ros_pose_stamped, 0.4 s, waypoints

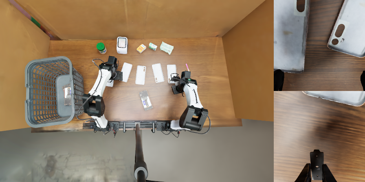R 285 -306 59, -3 3 -100, 23 -97 -4, 14. L 385 180 85, 2 -1 -100, -1 -100 1, 91. Camera 141 1 1019, 15 0 -99, 0 -100 0
right_pose: {position: {x: 0.2854, y: -0.3065, z: 0.0587}, orientation: {x: -0.993, y: -0.115, z: 0.014, w: 0.019}}
right_gripper: {position: 0.0136}
left_pose: {position: {x: 0.3851, y: 0.1799, z: 0.0847}, orientation: {x: 1.000, y: -0.005, z: 0.008, w: 0.003}}
left_gripper: {position: 0.0912}

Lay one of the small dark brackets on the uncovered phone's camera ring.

right_pose: {position: {x: 0.2802, y: -0.2426, z: 0.0743}, orientation: {x: -0.994, y: -0.113, z: -0.005, w: 0.006}}
right_gripper: {position: 0.0093}
left_pose: {position: {x: 0.4158, y: 0.2261, z: 0.0698}, orientation: {x: 0.998, y: -0.064, z: -0.005, w: -0.002}}
left_gripper: {position: 0.0916}
